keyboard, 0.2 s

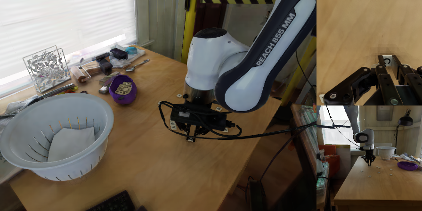R 116 500 446, -1 100 0, -97 -1 26, 17. Camera 521, 1 64 77, 100 -1 0

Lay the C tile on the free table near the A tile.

> d1 f1 x11
